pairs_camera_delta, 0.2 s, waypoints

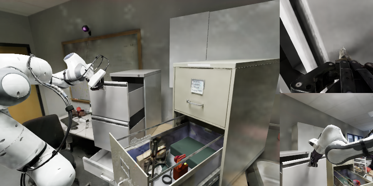R -283 -32 1039, 35 52 78, -58 77 -25, 0. Camera 806, -4 -97 -24

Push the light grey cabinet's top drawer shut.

position x=+8 y=-2 z=+13
